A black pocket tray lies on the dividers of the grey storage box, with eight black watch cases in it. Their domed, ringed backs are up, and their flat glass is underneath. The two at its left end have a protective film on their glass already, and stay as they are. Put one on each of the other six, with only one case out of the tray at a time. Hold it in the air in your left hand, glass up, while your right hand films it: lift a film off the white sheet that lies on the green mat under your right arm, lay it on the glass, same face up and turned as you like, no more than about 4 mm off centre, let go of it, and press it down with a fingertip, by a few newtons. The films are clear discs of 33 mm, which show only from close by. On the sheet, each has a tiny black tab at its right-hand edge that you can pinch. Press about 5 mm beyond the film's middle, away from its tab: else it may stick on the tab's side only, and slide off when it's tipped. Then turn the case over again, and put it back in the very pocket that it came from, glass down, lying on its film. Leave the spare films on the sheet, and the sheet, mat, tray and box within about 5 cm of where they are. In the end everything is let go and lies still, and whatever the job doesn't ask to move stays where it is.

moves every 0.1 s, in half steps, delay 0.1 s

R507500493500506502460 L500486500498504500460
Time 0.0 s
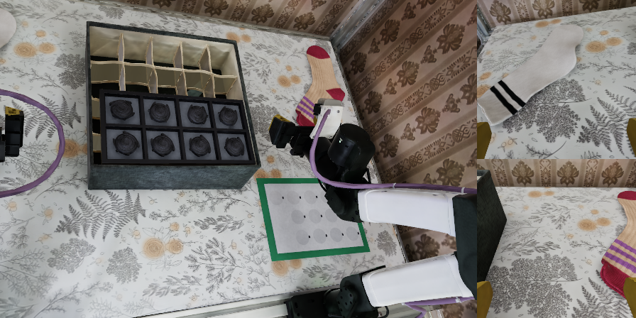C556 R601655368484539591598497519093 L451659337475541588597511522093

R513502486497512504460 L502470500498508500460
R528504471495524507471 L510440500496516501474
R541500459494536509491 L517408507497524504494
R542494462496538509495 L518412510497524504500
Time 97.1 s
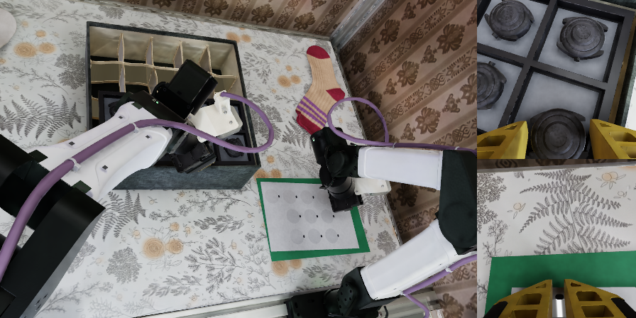C556 R648678335571570510515499401006 L546655337553578533551502414040

R495482503503500505495 L557362571555516470490
R495482503503500505495 L556368568549512469490
R495480503503500505495 L553378562547512471490
R495470503503502505495 L565368574555516468490
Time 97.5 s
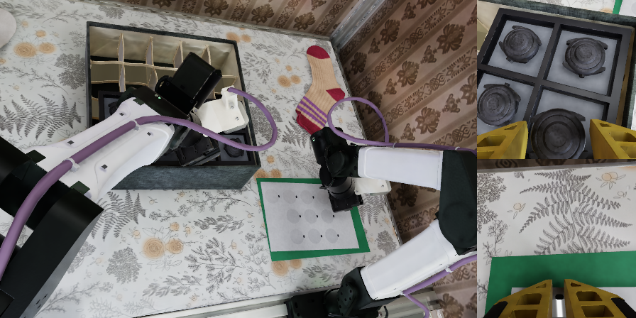C556 R648678335571570510515499401006 L547651340555575537548508412040

R495470503503502505495 L565368574553516468490
R497472505 L560376567547514469490
R500464512506500501495 L567372571553518468490
R501464515508500500495 L563382562547516469490
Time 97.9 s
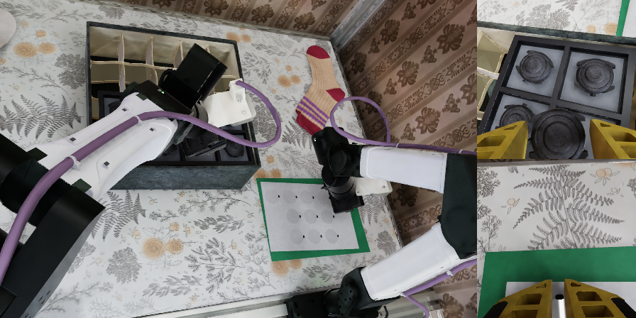C556 R647677334569572508515497401006 L550646344557571541545515412040

R503466515509500498495 L563382562547516469490
R504462509505500497495 L570366569555520468490
R504468509 L567368564553518468490
R504470511507500497495 L560374555549516469490
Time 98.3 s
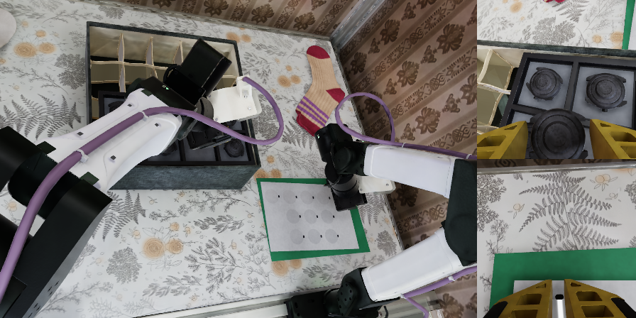C556 R647674334568572509515498401006 L553644349560567544541522411040

R504464509507500497495 L566366560555520468490
R505468507 L560370555551518467490
R504470509 L557374550547516469490
R504476511 L549380540541514469490
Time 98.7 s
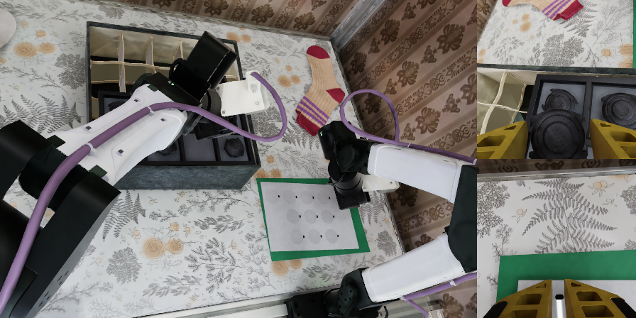C556 R647671334568573509515499401006 L556641352563562547538529412040

R498460510505494497495 L561362553553520468490
R498462510505494497495 L561364553553518468490
R500464512505494497495 L556370548549516469490
R496456511503488496495 L561358551557520469490
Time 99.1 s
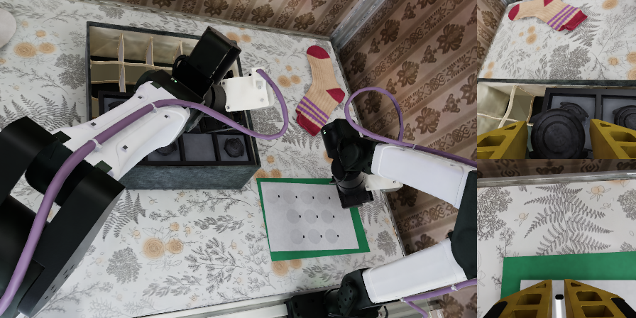C556 R647668334568573510515500401006 L558638355565557549535535413040

R496464509503488496495 L558362548553518470490
R496466509505490497495 L553366543549516469490
R488448510503482496495 L558356546557520469490
R488456510501482496495 L553362541553518470490
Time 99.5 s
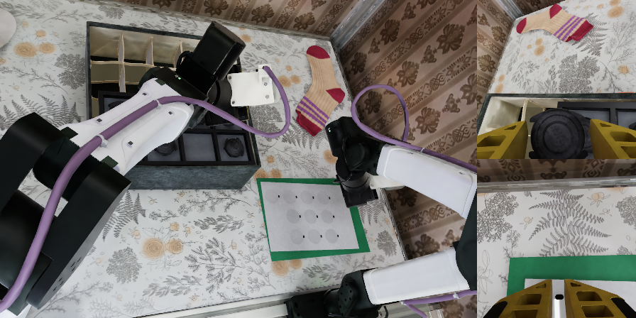C556 R646666334568573512518500402006 L561636358568553551532541415040

R492460511503486496495 L550366536549516469490
R488446510503480496495 L555354540559520469490
R488454508501482496495 L552358537555518470490
R489458512503484496495 L548364534551516471490
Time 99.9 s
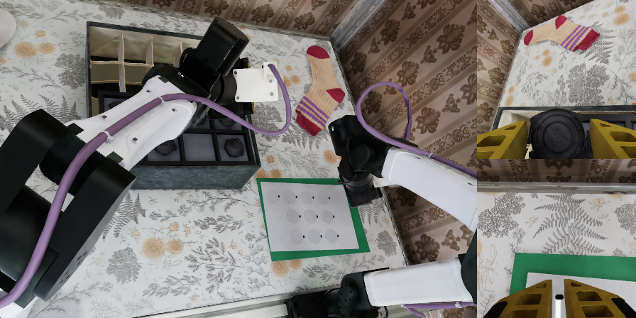C556 R644660334566573517526500403006 L564632362571547553529549418040

R485446511503478496495 L552354535559518471490
R488458508501482496495 L549358532555518470490
R490460510505486497495 L545362527551516471490
R485448511505480497495 L547352530559520471490
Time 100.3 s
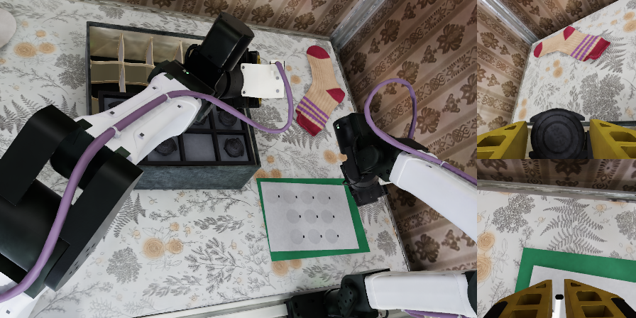C556 R643656334565573522532500405006 L566629365573542554527555421040

R488456510503482496495 L545354527555518470490
R489460512505484497495 L542360525551516469490
R485446511505480497495 L544352525559518471490
R488456510503482496495 L540356522556516473490
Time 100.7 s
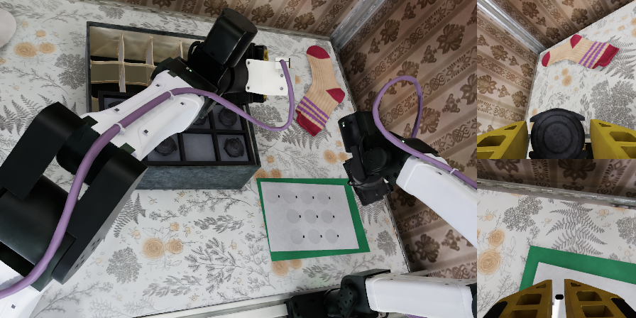C556 R642652333564573525538499407006 L569626367575536555525562425040

R489460512505486497495 L537362518553516472490
R486448509505480497495 L541352518561518471490
R488456510503482496495 L540356516556516473490
R480434510507472497495 L545344521567518473490
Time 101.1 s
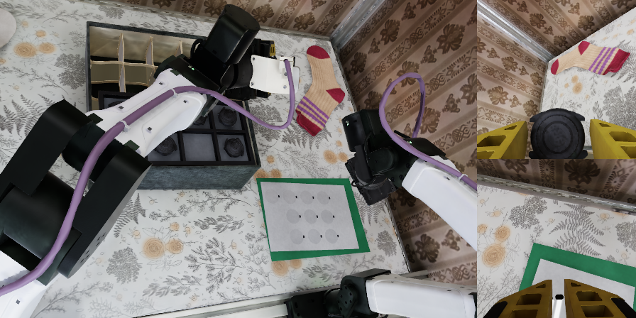C556 R640647333562573530545499411006 L571623370577530556523569431040

R485446511507478497495 L538352514560518473490
R488460510505484497495 L533358509555516472490
R484450509503480496495 L535350509561518471490
R486456509503482496495 L531356508556516473490
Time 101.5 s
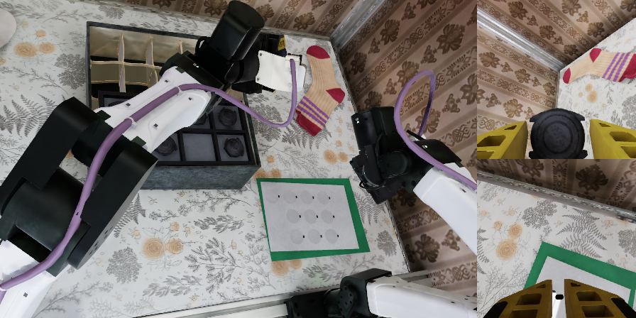C556 R638643333559573534552498414006 L574619372579524556522575438040

R478436510507474497495 L536346511569518473490
R484448509507480497495 L530354502560516473490
R478434508506472499495 L534344505571516473490
R484448509504480499495 L527352497562516474490
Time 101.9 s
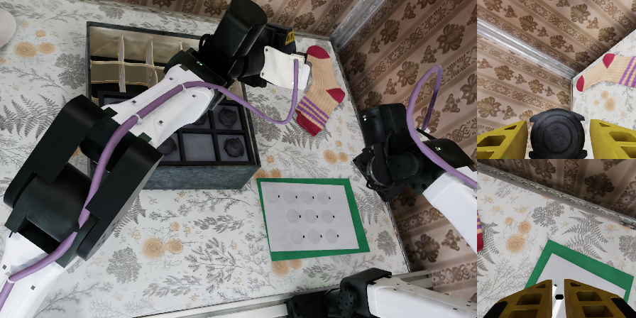C556 R636637333556573540559499419006 L576616375581517556520582446040

R478434508506472499495 L529342498573516474490
R484450507507478497495 L522354490562514474490
R478436506507472497495 L526346493573516474490
R484450507507480497495 L521356488562514474490
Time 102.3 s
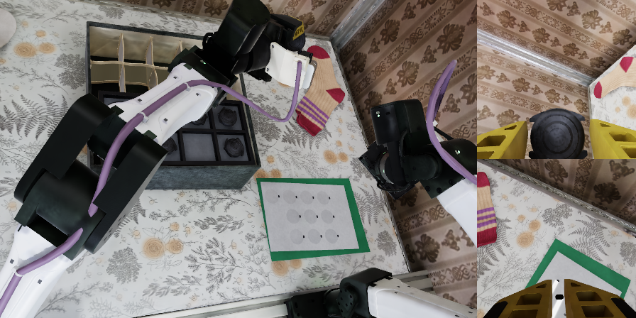C556 R634630333551573545568498426006 L579611377583507555520589459040

R476434509506472499495 L523350486573514474490
R474424507506468499495 L522348482578514475490
R476434507508472500495 L518352479572514476490
R475430505508470500495 L515350475576514475490
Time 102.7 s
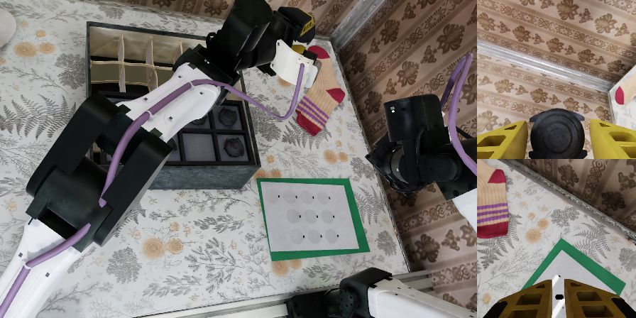C556 R631624333546573550575498434006 L582607379584498554520594472040

R471430504506466499495 L514348470582514476490
R476438507506472499495 L510354469575512474490
R472430509508468500495 L509360463576510475490
R468430506508464500495 L506360458580510475490
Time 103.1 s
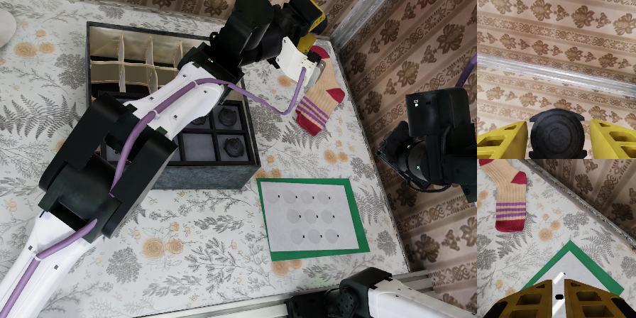C556 R628615333538574556584498445006 L584602379585486550521598492040

R460416508510458500495 L505356454591510475490
R457412510510456500495 L502358449593508476490
R455414509510456500495 L497364442595506474490
R453418511508456500495 L495368436595504474490
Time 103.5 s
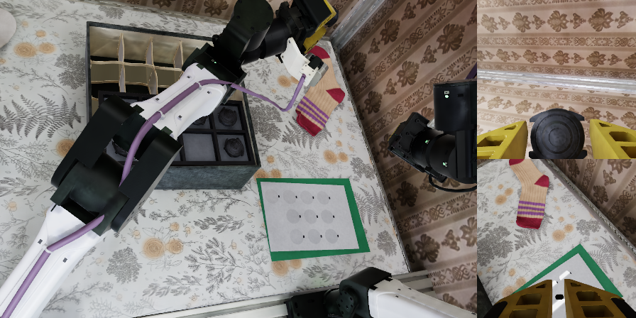C556 R623606333528573562592500460006 L586597379586474544522597514040

R448426514506454499495 L492374429597504475490
R445430518506454499495 L486380426597502475490
R443432519508454500495 L481386421595500474490
R441432519508454502495 L478394416595498474490
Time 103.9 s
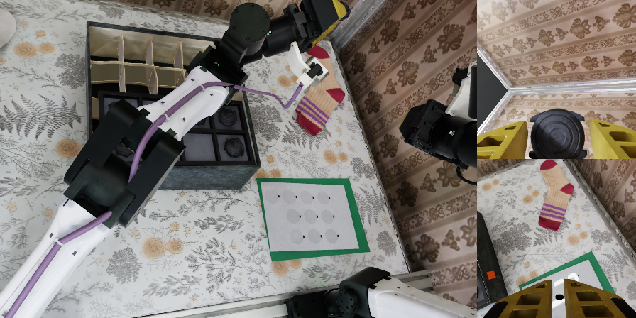C556 R617595333515573567598500478006 L588592377585460535525588541040

R437432520510454502495 L475400411593498474490
R434432524512454502495 L474406407595496472490
R431438527512452502495 L472414405593494472490
R429438529513452505495 L469424402593494474490
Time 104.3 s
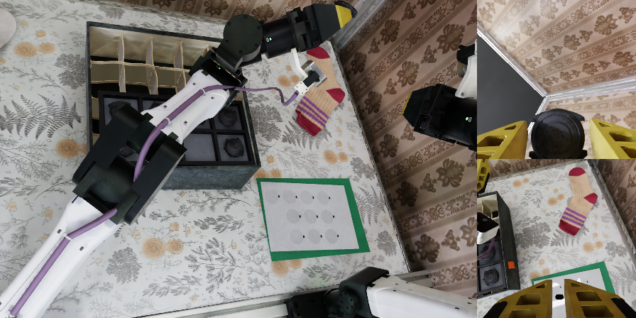C556 R610587335501572569600501498006 L588589373582448523526571566040

R425440530515452505495 L467432400591492473490
R422440531515454507495 L464438397591492471490
R422446533517456507495 L461444398587490471490
R426450534517460507495 L463450401579492473490
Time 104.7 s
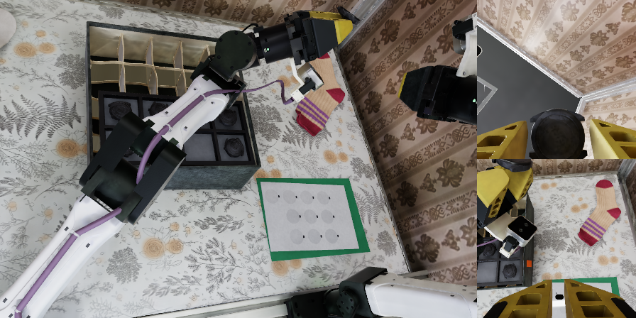C556 R602581338486572568598502518006 L587587367578439510526547584040

R433456531517464507495 L464456407570492475490
R447456528519474508495 L465452418560496477490
R452458527519476508495 L467452422555498478490
R454456527520480510495 L468456426551498480490
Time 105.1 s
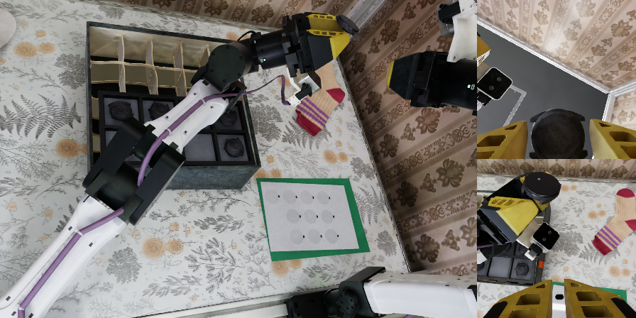C556 R595580341477572565595503531006 L585587361575434500523527593040

R453456529520480510495 L469464431547498481490
R455456532522482511495 L471466433542498482490
R459456531522484511495 L472466437540500484490
R459452531524486511495 L472466437538500483490
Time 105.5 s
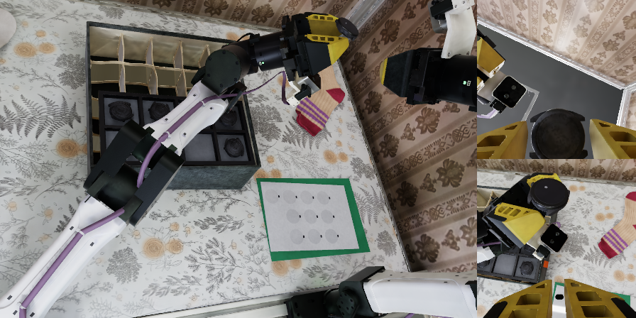C556 R592581341473573563593503537006 L584587359573432496522519596040

R459450533524486513495 L473470440538500483490
R461450533524486513495 L473470442538500483490
R463452533524488513495 L475472442536500485490
R465452532524490511495 L476472444531500486490
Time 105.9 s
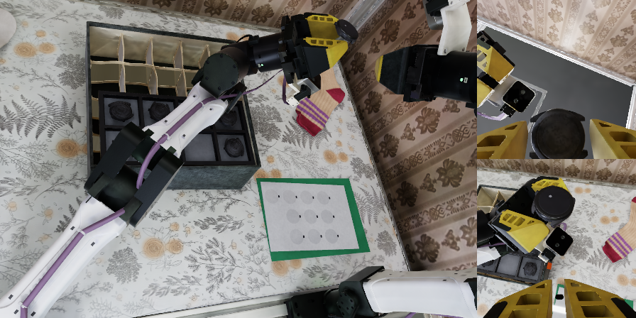C556 R590580342470572562592504540006 L584587357572431493521513597040

R469452531524492511495 L478470447529500487490
R471454531524492511495 L476460446529502485490
R474454529522492511495 L471444441532502484490
R474454529522492511495 L469440441532502484490
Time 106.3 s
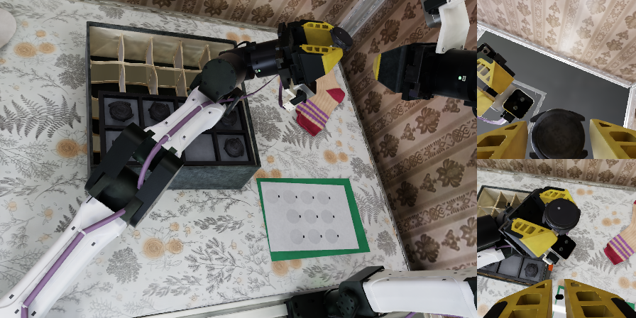C556 R589580342469572562591504541006 L584591358573432494521514597040

R474454527522494511495 L472450445529502485490
R478458526520494510495 L475452450527502487490
R482466521516496509495 L478454457523502488490
R486474518513498507495 L481456464520502490490
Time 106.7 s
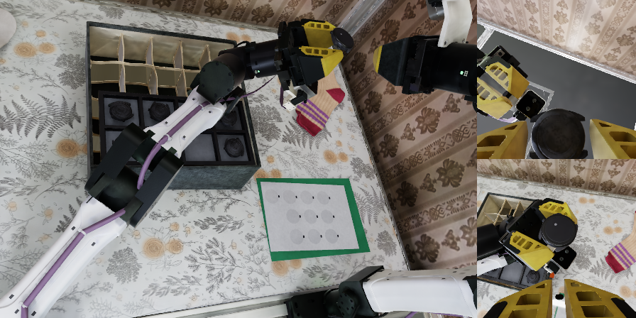C556 R587577344466567565590504543006 L583589354571431489521507597040

R491482513509500504495 L484460470516500491490
R495490507505500503495 L487472481509500494490
R497496504 L497494495
L503506507
